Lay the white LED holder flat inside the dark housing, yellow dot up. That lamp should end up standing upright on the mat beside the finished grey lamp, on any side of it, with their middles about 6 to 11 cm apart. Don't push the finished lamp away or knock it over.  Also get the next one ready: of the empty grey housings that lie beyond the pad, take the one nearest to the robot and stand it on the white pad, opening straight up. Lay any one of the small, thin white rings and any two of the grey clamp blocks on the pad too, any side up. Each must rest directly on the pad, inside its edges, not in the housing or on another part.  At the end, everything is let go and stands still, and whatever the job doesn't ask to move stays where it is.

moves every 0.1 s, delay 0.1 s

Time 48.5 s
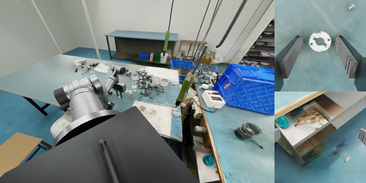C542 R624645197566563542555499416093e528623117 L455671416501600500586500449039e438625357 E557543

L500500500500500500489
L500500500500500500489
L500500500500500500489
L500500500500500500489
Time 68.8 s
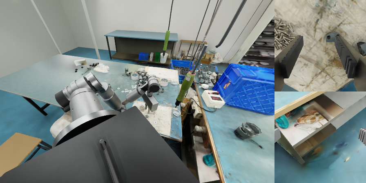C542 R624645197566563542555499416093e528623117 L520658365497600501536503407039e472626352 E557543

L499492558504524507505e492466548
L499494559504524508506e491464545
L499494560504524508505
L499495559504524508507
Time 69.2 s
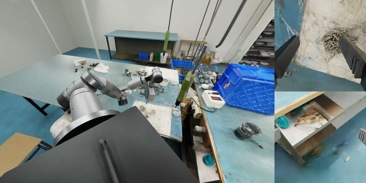C542 R624645197566563542555499416093e528623117 L519654390486599510498510401048e471612371 E557543

L499495559504524508505
L499494556504523507506
L499494553504521507500
L498499542503516506500
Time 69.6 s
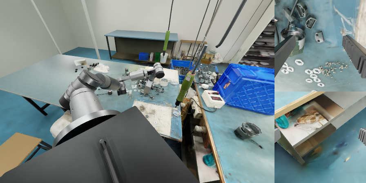C542 R624645197566563542555499416093e528623117 L518653414480596522460513409057e469599381 E557543

L499503532502512504500
L499506519501507502500
L498507509
L499505503
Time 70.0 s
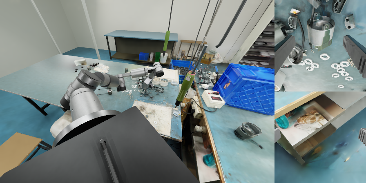C542 R624645197566563542555499416093e528623117 L518654426479594527446513416058e469594384 E557543

hold
hold
hold
L498504501
L497508502
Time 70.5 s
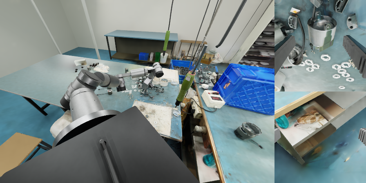C542 R624645197566563542555499416093e528623117 L517655427479594527446513416058e469594384 E557543

L495514503
L493519504
L494516504
L496512503
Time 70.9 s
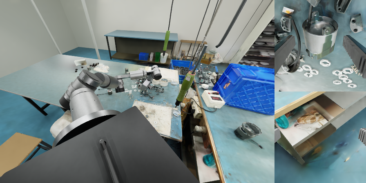C542 R624645197566563542555499416093e528623117 L515662428479594528446513417058e467596384 E557543

L497510503
L498509503
L498508502
L498507502
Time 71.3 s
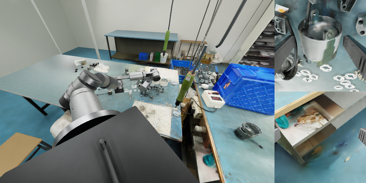C542 R624645197566563542555499416093e528623117 L514666429479594528446513417058e466598383 E557543

L499504501500501500494
L500501500500501500494
L500500500500500500487
L500499500500500500487
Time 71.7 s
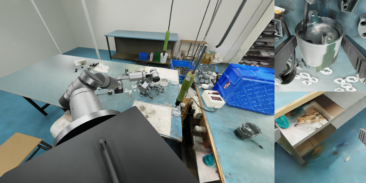C542 R624645197566563542555499416093e528623117 L514667430479594528446513417051e465598383 E557543

L500500500500500500487
L500500500500500500487
L500500500500500500494
L500500500500500500494
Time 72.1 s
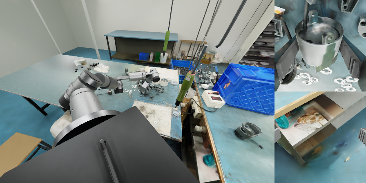C542 R624645197566563542555499416093e528623117 L514667430480594528446513417044e465598383 E557543

L500500500500500500494
L500500500500500500504
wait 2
L500495500
L500490500
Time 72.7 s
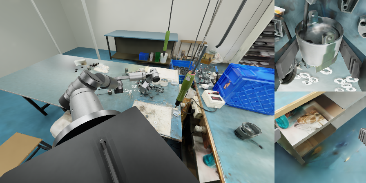C542 R624645197566563542555499416093e528623117 L514667430480594528446513417044e465598383 E557543

L500482499
L499474498499499499500
L497469486496498491500
L496467473493498484500
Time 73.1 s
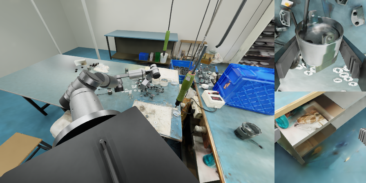C542 R624645197566563542555499416093e528623117 L514658428483595526447513416044e462596384 E557543

L492480461490496478500
L489494452487495473500
L487502448486496472500
L488504447486496472500
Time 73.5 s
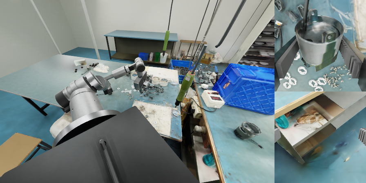C542 R624645197566563542555499416093e528623117 L511650410518598510458517411044e439603379 E557543

L487505447486495472500
L486506446486495473500
L489504446486494472500
L489505445485494471500
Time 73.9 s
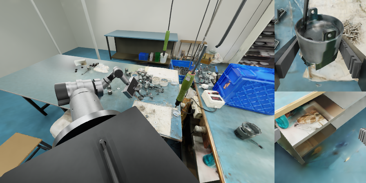C542 R624645197566563542555499416093e528623117 L507650388559581495471515405044e417620351 E557543

L489503447485495471500
L489503448485495471500
L492512457488495476500
L494522466490496482500
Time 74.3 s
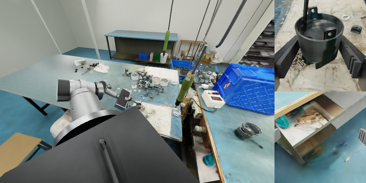C542 R624645197566563542555499416093e528623117 L503652366587547487482506402044e413630314 E557543

L497524480494497489500
L499522492497498495500
L500515497
L500509499
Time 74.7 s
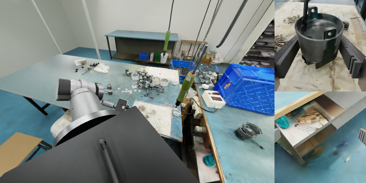C542 R624645197566563542555499416093e529623117 L502662358594533487486501401044e416631301 E557543

L500506500
L500505500
L500503500
hold
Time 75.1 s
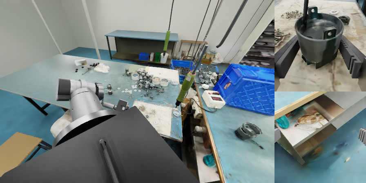C542 R624645197566563542555499416093e529623117 L502664358594532487486501401044e417631300 E557543

hold
hold
L500500500500501500523
L500500500500500500523
L500500500500500500514
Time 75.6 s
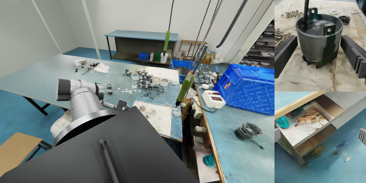C542 R624645197566563542555499416093e529623117 L502665358594532487486500401058e417631301 E557543

hold
hold
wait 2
L496499501
L492497501
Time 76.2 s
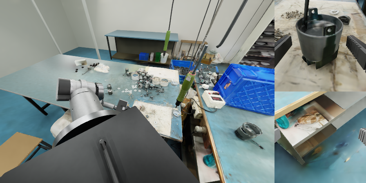C542 R624645197566563542555499416093e529623117 L502664358594532487486501401066e417631301 E557543

L484494502
L477492503
L472485504500500502500
L469479505501500504500
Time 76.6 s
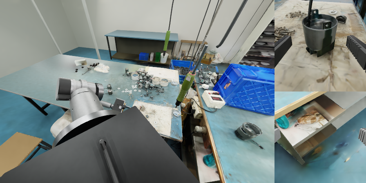C542 R624645197566563542555499416093e529623117 L494661360594532487486501401066e413629301 E557543

L474470503501500508500
L480462502501500512500
L485466502502501511500
L488473502502500508500
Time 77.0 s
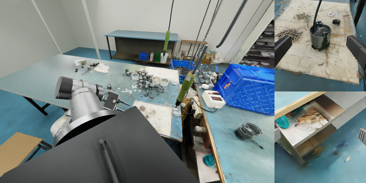C542 R624645197566563542555499416093e529623117 L484647361589544488487500401066e403623303 E557543

L493482501502500505500
L496490500501500503500
L498495500
hold
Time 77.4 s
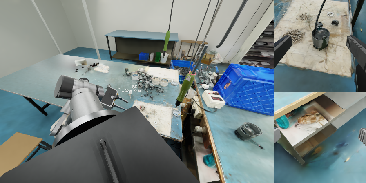C542 R624645197566563542555499416093e529623117 L481641362585551489487501401066e399620306 E557543

hold
hold
hold
hold
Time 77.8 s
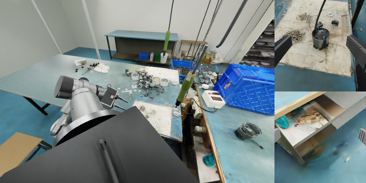C542 R624645197566563542555499416093e529623117 L481640362585551489487501401066e399620306 E557543

hold
hold
hold
hold
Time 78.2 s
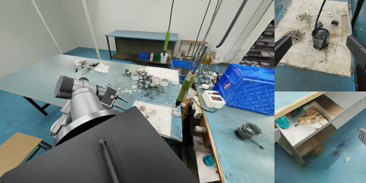C542 R624645197566563542555499416093e529623117 L481640362585551489487501401066e399620306 E557543

hold
hold
hold
hold
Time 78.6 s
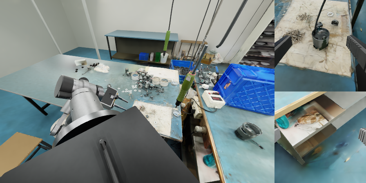C542 R624645197566563542555499416093e529623117 L481640362585551489487501401066e399620306 E557543

done
